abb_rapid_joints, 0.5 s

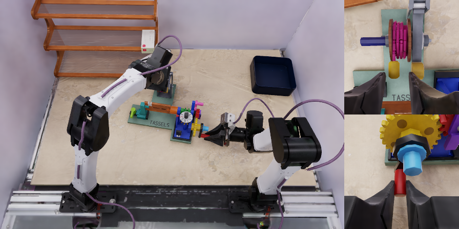R joints 1 99 20 38 -75 -39, 254 -142 45, 18 97 -17, 98 -18 -1, 15. L joints -33 117 103 -42 -13 -17, 437 58 132, 57 -10 -82, -19 -98 -2, 34. Camera -154 12 966, 48 -1 -88, 0 -100 1
T_ROB_R: MoveAbsJ [0.9,99.0,20.3,38.3,-74.9,-39.3], vmax, fine, tool0;
T_ROB_R: g_MoveTo 15.3;
T_ROB_L: MoveAbsJ [-32.8,117.4,102.6,-41.7,-13.4,-17.2], vmax, fine, tool0;
T_ROB_L: g_MoveTo 34.5;

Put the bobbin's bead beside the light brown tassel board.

T_ROB_R: g_MoveTo 0.0;
T_ROB_L: MoveAbsJ [-32.3,118.3,103.2,-40.8,-13.6,-17.0], vmax, fine, tool0;
T_ROB_L: g_MoveTo 33.7;
